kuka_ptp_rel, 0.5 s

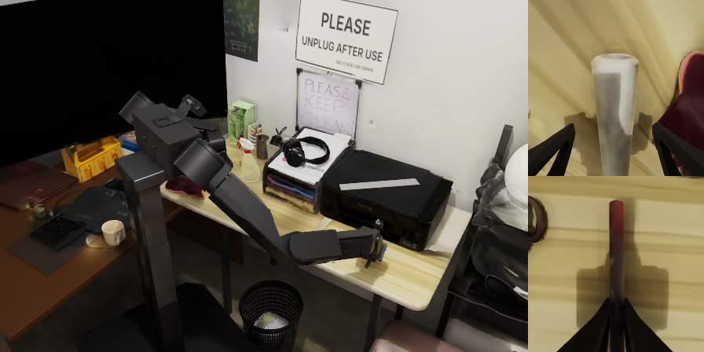R joints -33 44 27 -49 -41 36 48, 508 -455 33, 40 17 -90, 42 -91 1, 13. L joints 38 -51 -61 97 36 -62 -67, 322 269 59, 2 2 -100, -96 27 -1, 77. Camera -548 -1258 1255, 49 67 -56, 81 -59 0

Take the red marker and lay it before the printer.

R: PTP_REL {A1 -0.17, A2 -0.54, A3 0.51, A4 1.52, A5 0.85, A6 0.19, A7 -1.50}
R: GRIP(32.6)
L: PTP_REL {A1 -3.11, A2 1.71, A3 0.96, A4 -3.17, A5 -7.66, A6 0.12, A7 5.55}
L: GRIP(58.0)
